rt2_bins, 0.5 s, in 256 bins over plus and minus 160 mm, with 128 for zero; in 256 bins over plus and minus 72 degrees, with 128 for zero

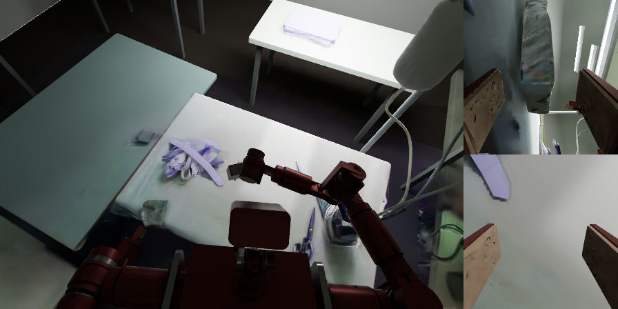R 458 20 151, 17 12 -98, 34 -94 -6, 53. L 223 433 17, 93 -37 0, 0 -1 100, 47. Camera -9 51 1142, 50 2 -87, 7 -100 2

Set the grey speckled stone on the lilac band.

0 128 128 128 128 128 128 71 160 115 132 128 128 128 94
